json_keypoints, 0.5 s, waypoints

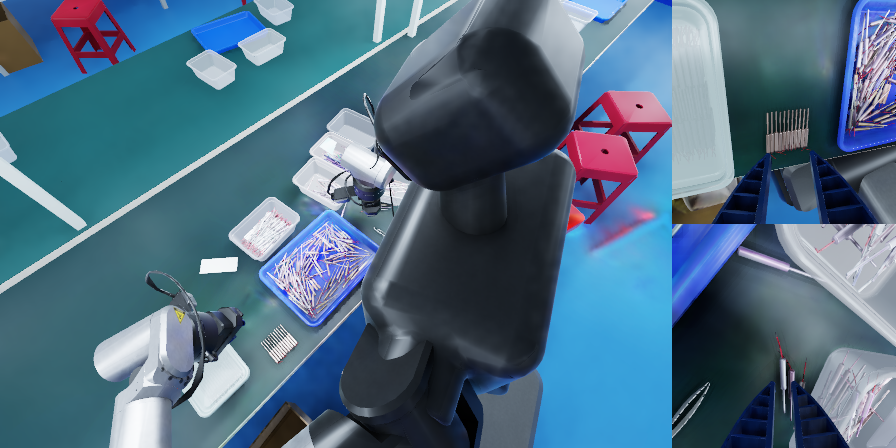R 216 -307 47, 3 -25 -97, 48 -85 24, 13. L 335 213 151, -6 -32 -94, -20 -92 33, 29. Camera 62 257 917, 22 -45 -86, -90 -44 0
{"right": {"points": [212.3, -276.7, 162.8, 208.3, -293.3, 42.9, 223.9, -320.9, 50.6]}, "left": {"points": [342.3, 251.9, 264.3, 329.9, 190.3, 159.1, 339.5, 235.9, 142.9]}}

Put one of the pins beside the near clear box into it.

{"right": {"points": [213.1, -284.6, 128.8, 209.2, -301.5, 8.9, 224.5, -328.7, 16.6]}, "left": {"points": [342.3, 252.0, 264.3, 329.9, 190.1, 159.2, 339.6, 236.1, 142.8]}}
